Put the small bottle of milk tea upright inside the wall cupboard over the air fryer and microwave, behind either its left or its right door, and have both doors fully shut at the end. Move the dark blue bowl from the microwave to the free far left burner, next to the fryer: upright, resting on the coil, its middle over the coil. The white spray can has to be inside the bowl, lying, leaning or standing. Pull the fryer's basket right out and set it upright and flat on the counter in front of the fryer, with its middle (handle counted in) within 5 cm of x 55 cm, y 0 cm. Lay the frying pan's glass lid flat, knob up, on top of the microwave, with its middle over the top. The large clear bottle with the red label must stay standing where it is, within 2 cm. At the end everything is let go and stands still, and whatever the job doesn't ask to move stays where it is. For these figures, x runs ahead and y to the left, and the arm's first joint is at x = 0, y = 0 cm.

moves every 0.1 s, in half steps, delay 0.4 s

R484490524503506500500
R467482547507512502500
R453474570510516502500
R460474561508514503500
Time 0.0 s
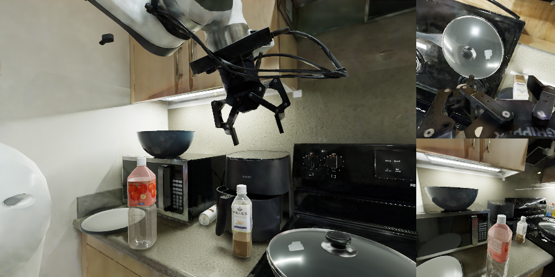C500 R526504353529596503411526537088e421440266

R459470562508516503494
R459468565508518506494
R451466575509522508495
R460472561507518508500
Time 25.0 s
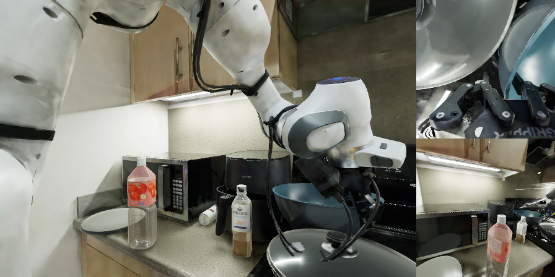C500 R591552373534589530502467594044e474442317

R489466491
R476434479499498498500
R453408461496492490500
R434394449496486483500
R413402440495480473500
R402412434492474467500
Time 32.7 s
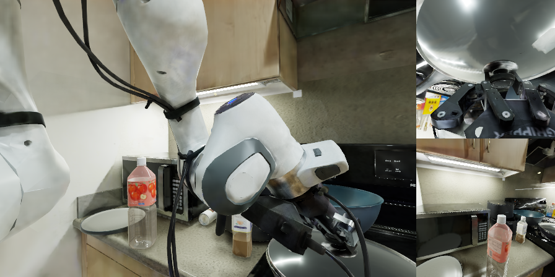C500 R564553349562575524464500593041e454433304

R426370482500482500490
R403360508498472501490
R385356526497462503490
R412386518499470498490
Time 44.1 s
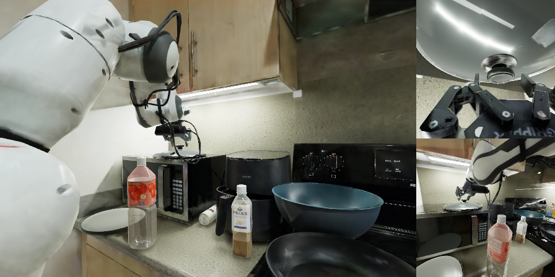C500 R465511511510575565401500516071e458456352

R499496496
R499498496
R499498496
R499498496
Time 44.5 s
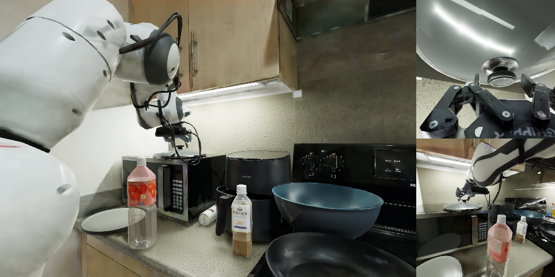C500 R465512511510575565401500516071e458457352

R499498496
R499498496
R499500496
R499500496
R499502496
R499502496
R499504496
R499504496
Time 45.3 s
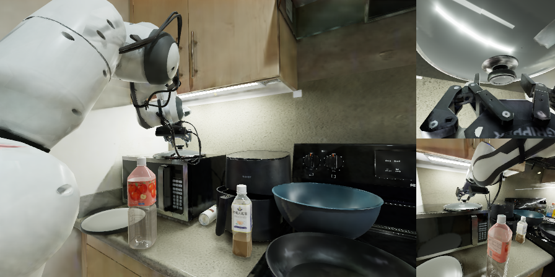C500 R465512511510575565401500516071e458457352

R499504496
R499502496
R499502496
hold
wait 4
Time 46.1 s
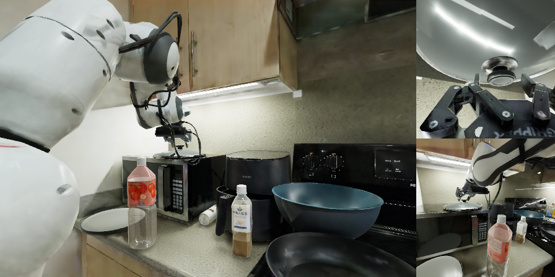C500 R465512511510575565401500516071e458456352

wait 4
R493472474
R487444448
R481420424506504495500
R475406405511506491500
R469406392519512486500
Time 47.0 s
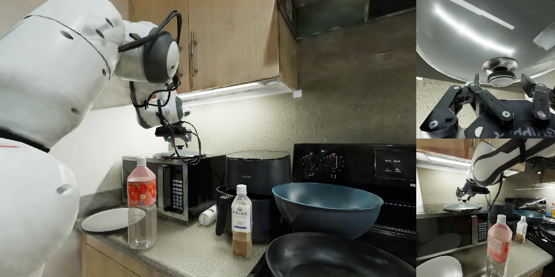C500 R465512510510575565401499516071e458455351

R468410384527516482500
R474408379533520480500
R473404378535520480500
R477388382537518481500
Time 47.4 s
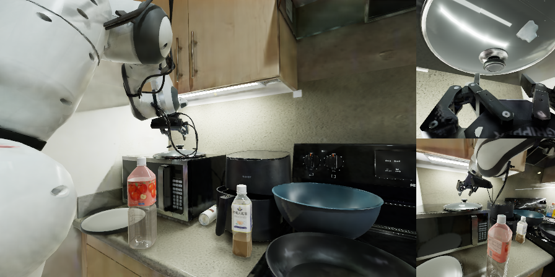C500 R462501503512573568402500517071e455448343

R479374391537516484500
R488358407535512488493
R494350426533510490493
R501344443530506492489
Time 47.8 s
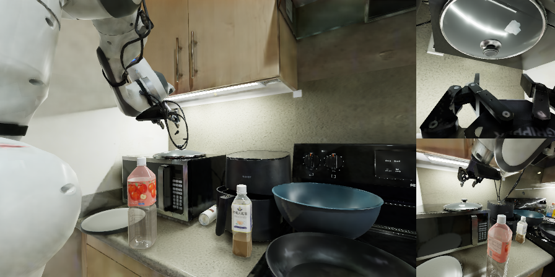C500 R457486488525560576404506527071e446438326

R504342456529504493495
R509342465527502495491
R509340471526502496495
R509336476526500496491
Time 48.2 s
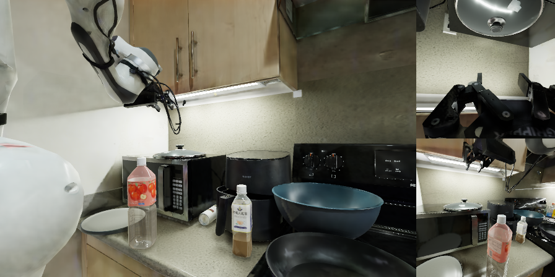C500 R454465475534545583407506535063e439433309

R505332482526500496495
R505330485524500495491
R507330486524500495495
R506378495517498496500
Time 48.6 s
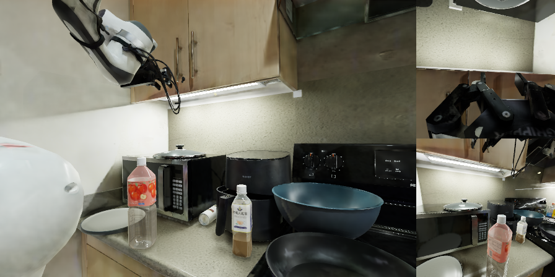C500 R456442468538533587408504539053e436432299

R507426505507498496500
R505466514
R503484519
R501486520
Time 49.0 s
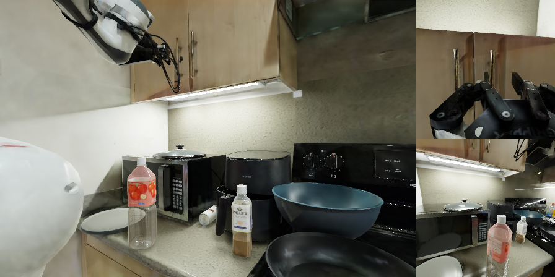C500 R456419463539520590408500540043e434432294

R501486520
R501488520
R502492517
R501496513
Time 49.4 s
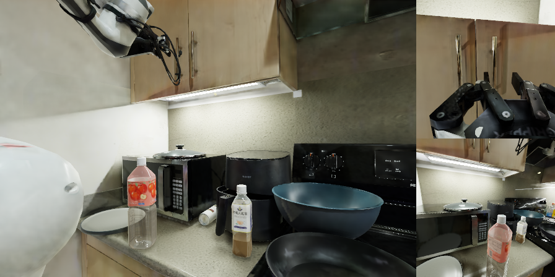C500 R457414461539518590408499540043e434432294

R500498506
hold
R499498496
R500500494
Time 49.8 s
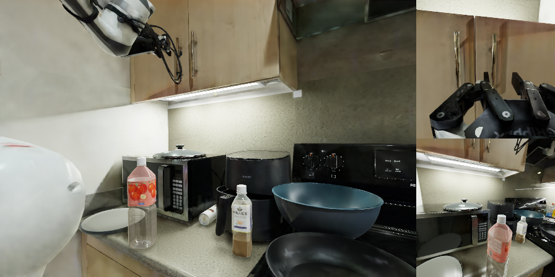C500 R457412463538518590408500539043e435432295

R500500494
R500500494
R500502494
R500502494
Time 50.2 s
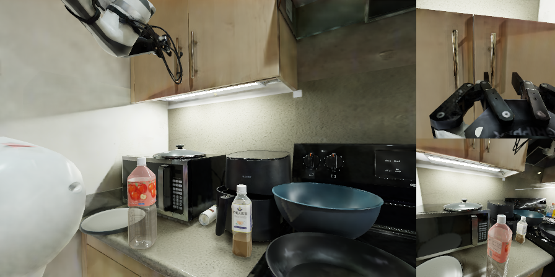C500 R457412464538518591408500539043e436432297

R500502494
R500502494
R511506522
R525512550
R535516573
R539514588
R533508583
R527502577
R521496567506498498500
R516492558506498498500
R513492552506498498500
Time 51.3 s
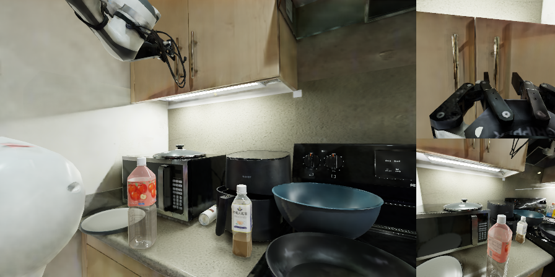C500 R461415470539520590408500540043e438432302

R510492542507498499500
R509492537507500499500
R507492536507500499500
R507494536507500499500
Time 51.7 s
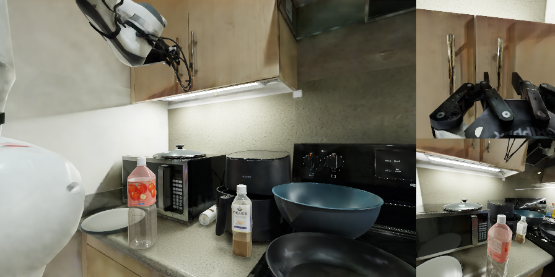C500 R464417478539521590408500540043e441433309

R507496536
R509496535
R507494529
R504494523
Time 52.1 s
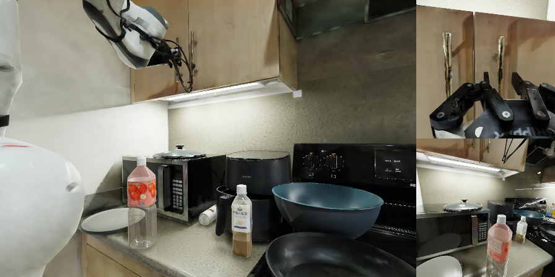C500 R466417481539520590408501540043e442434313

R503492519
R503492516
R502494514
R502494514
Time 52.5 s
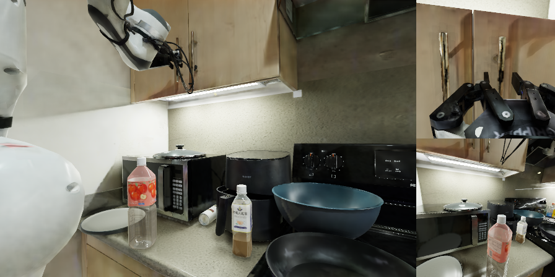C500 R466417483539520590408501540043e443434315

R502496514503498500460
R502498511503498500460
R501498507502498499460
R497498503502498499469
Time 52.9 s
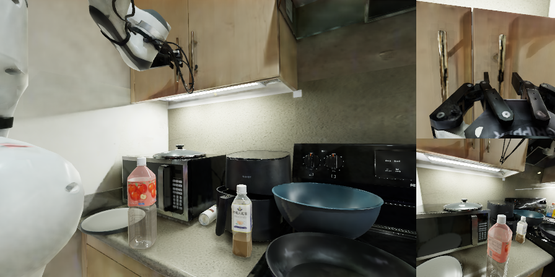C500 R467417484539519590408500540043e443434316

R497498500500498500479
R500498497500500500487
R500498497500500500487
R500498497500500500487
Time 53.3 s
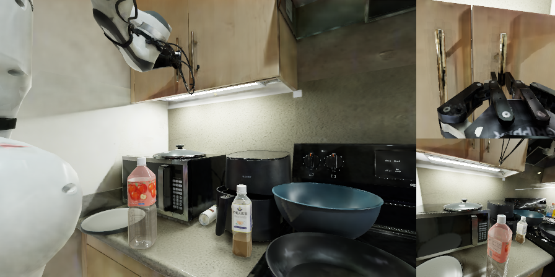C500 R467417486539518590408500540017e444435318

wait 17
R479498476500504500490
R458498455500510500490
R450498446500512500490
R431498430500514500490
R418498421500516500490
R423498427500512500490
R413498425502512499490
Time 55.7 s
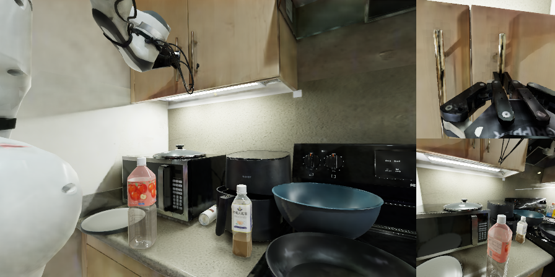C500 R466417485541518590409500541013e443434317

R409498426502512499490
R418498436502512499490
R411498437502512499490
R406498438503512497490
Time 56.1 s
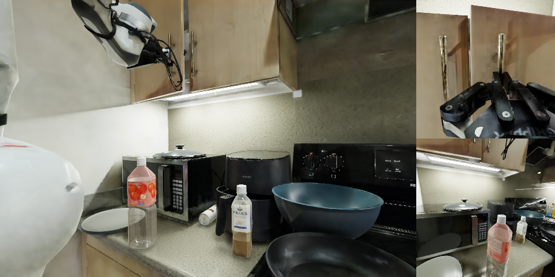C500 R458417477548519586413500549013e439433310

R416498449503510497490
R411498450503510497490
R405498452503512497490
R418498460503510497490
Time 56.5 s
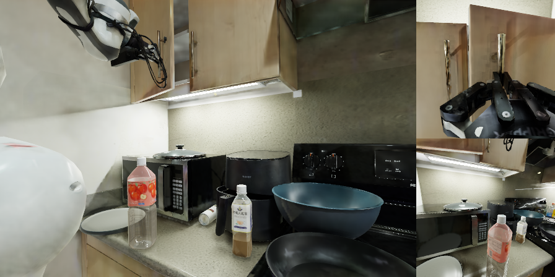C500 R448417469554519582416500555013e435432304

R412498463502512499490
R412498466502512499490
R424498474502512499490
R421498476502514499490
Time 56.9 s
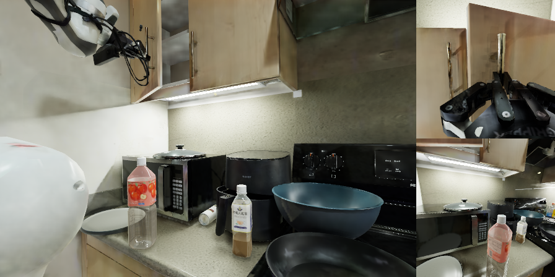C500 R437417462559519578420500560013e432432301

R419498477500516500490
R429498482500516500490
R425498483500516500490
R424498486500516500490
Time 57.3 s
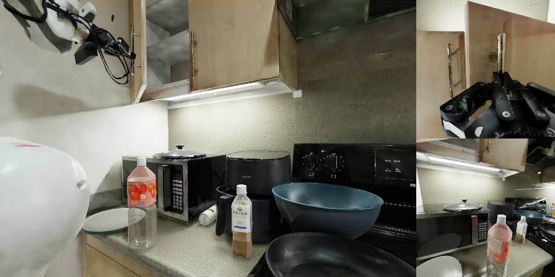C500 R424417457563518575424500564013e429433301

R441498490498512501490
R442498492498510501490
R448498495498510501490
R455498497498508501490
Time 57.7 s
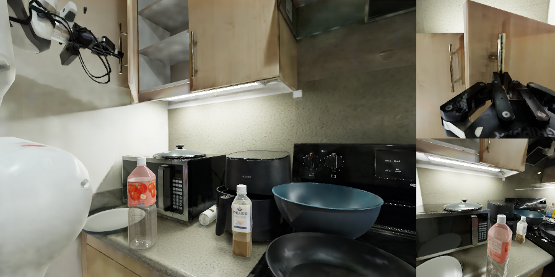C500 R414417454569517571428500570013e429434307

R455498497498506501490
R458498497498506501490
R459498499
R465498499
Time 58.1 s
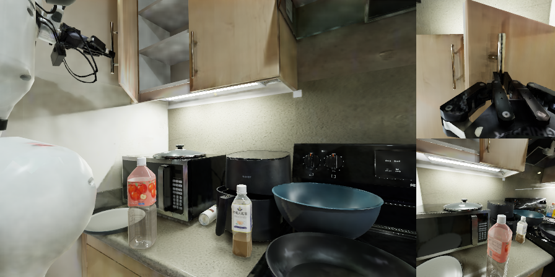C500 R406417453573517567432500574013e429435316

R466498501
R466498501498502501490
R463498500
R460498500
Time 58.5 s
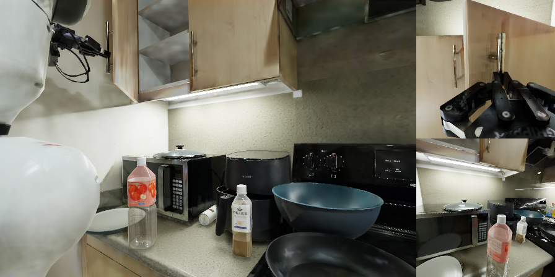C500 R403417453575517564435500576013e428437322

R463498500499500498490
R469498501
R474498501
R477498501
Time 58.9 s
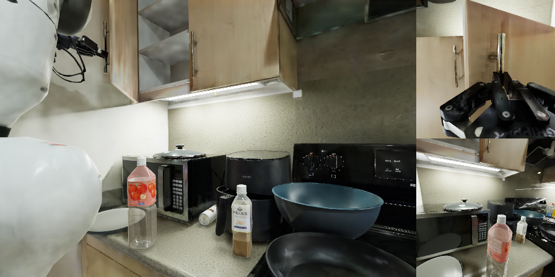C500 R400417452576518563437499577013e426439325

R480498501
R480498501497498497531
R486498502497498497531
R491498502499498498530
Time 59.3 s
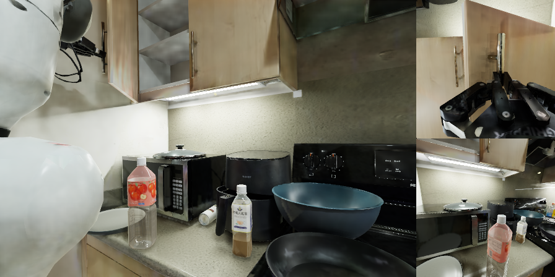C500 R399417452577518562437499578013e425440328

R502502499497500500522
R507502496497502500512
R507502496
R506504495
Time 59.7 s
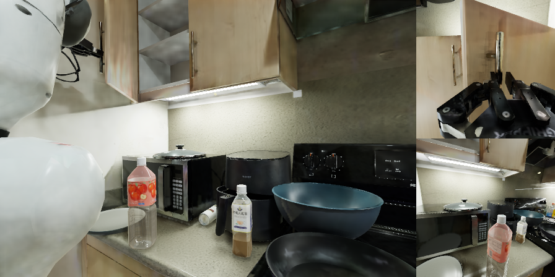C500 R396416453576517563436499577022e424441329

R506504495
R505504496
R503504497
R503504497
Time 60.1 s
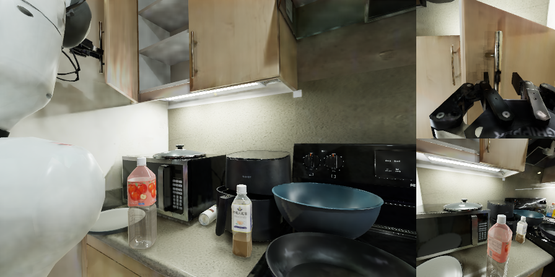C500 R396416453576518563436500577044e424441329

R502504499
hold
hold
hold
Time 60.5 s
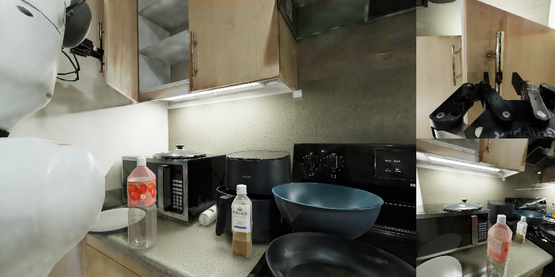C500 R396416453576518562437500577044e424441329

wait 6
R480494477
R458488457500500497500
R444484445
R444478427494496484500
R456470416491494471500
R475470429491496471500
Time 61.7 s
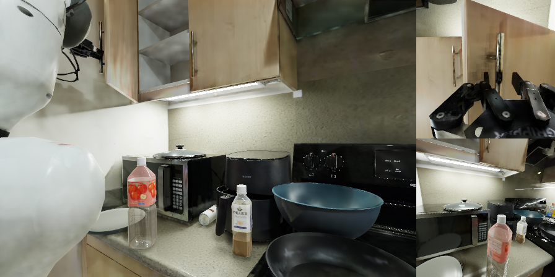C500 R395417452576518562437501577044e424441329

R495480422487498464500
R509490416483500459500
R526504408478502453500
R542508402478504450500
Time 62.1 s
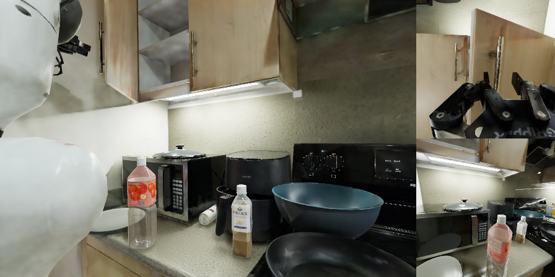C500 R388416443576516563435508576044e422440325

R539504426484504461500
R551508434484506461500
R559516440481508460500
R551514455482506468500
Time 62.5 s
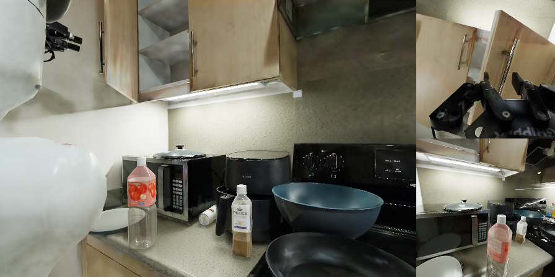C500 R387416432578510562438527574044e423436316

R561518460482506468500
R568520462480506467500
R563518469481506472500
R570522474479506470500
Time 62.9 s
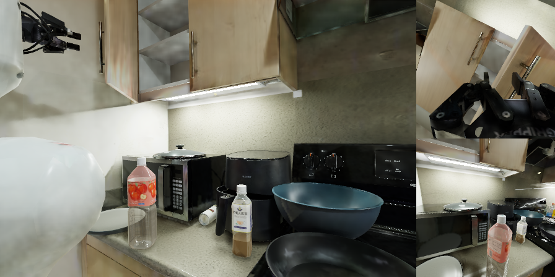C500 R394418422582502558448545573044e425434303

R574524481478506472500
R572524488479506473500
R577526497476506473500
R578528504475506474500
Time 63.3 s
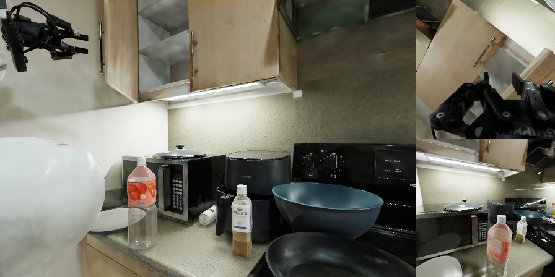C500 R404423417584497553458559569044e426433293

R576528511475504474500
R575526519475502474500
R573524526474502473500
R573522532474500473500
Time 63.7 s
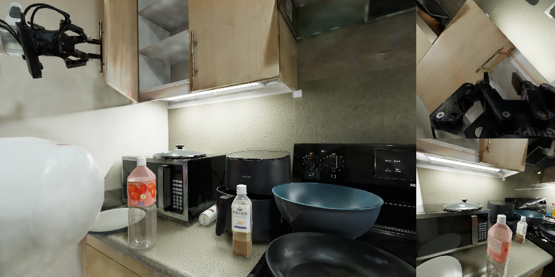C500 R416428416587492549470571564044e428434286

R548510527482498476500
R548512527480496477500
R551516528479496476500
R562522528476498476500
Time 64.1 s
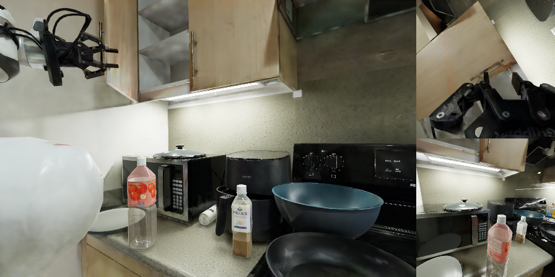C500 R429434418588491546480582554044e429434283

R547512523482496479500
R548516522480496480500
R549520523476496479500
R561526524473498478500
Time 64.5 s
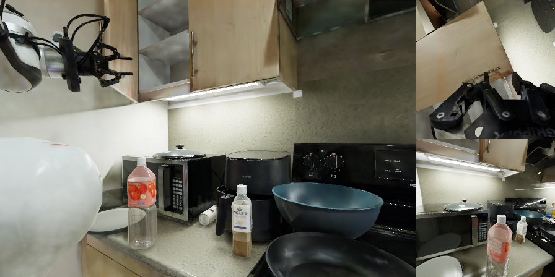C500 R439439422588489546488589544044e429434282

R545518522479496482500
R547518523477496480500
R549520526476496479500
R559524528472496477500
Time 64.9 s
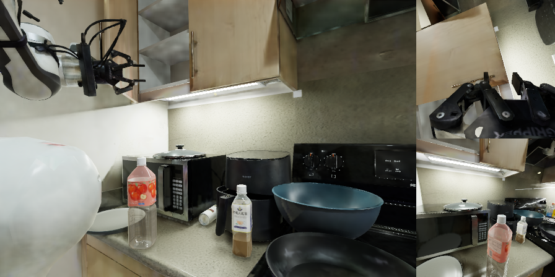C500 R448445424588488545496594533044e430434282

R567530532471498475500
R571532536468498475500
R563530538469498477500
R562532547468496475500
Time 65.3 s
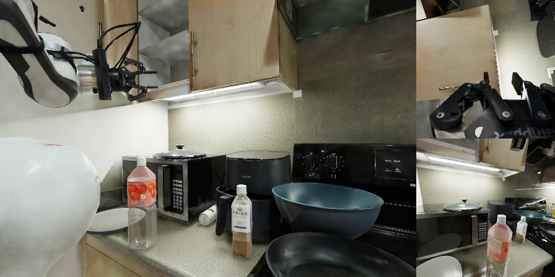C500 R458450426588488545503598521044e430434282

R563532551466496474500
R559532552469496474500
R560532557469496474500
R561534561469496474500
